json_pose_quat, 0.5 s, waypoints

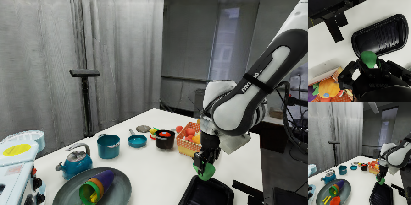R 430 -98 89, 0 1 -100, 31 95 1, 50. Camera 329 422 488, 54 -80 -27, -82 -57 5
{"arm": {"position": [0.430, -0.098, 0.089], "rotation": [0.002, -0.159, -0.987, -0.006], "gripper": 0.050}}

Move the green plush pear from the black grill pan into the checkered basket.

{"arm": {"position": [0.478, -0.182, 0.171], "rotation": [0.001, -0.230, -0.973, 0.001], "gripper": 0.009}}
